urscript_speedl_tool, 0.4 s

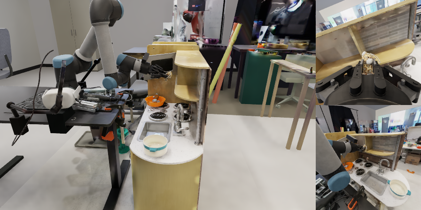R 45 288 1216, 95 31 -9, -18 30 -94, 22. Camera 601, 0 37 93, 100 0 0

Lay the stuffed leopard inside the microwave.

speedl(in_tool([-0.006, -0.137, 0.112, 0.49, 0.04, -0.61]), a=5)
rq_move(255)
